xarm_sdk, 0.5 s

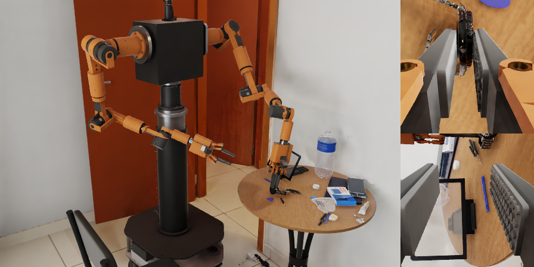R 362 48 133, 79 50 -34, -16 -36 -92, 35. L 557 129 49, -3 -20 -98, -36 -91 20, 11. Base. Camera 1562 -1242 898, -69 64 -34, 68 74 0
right.set_servo_cartesian([361.6, 47.7, 133.2, -110.4, -11.8, -53.2])
right.set_gripper_position(410)
left.set_servo_cartesian([557.1, 128.8, 48.9, 168.6, -2.5, -21.3])
left.set_gripper_position(128)
base.move(0.0, 0.0, 0.0)

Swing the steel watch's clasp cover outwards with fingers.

right.set_servo_cartesian([361.7, 47.6, 133.2, -110.4, -11.8, -53.3])
right.set_gripper_position(425)
left.set_servo_cartesian([557.9, 125.6, 44.2, 168.7, -2.5, -21.6])
left.set_gripper_position(49)
base.move(-0.1, 0.0, 0.0)
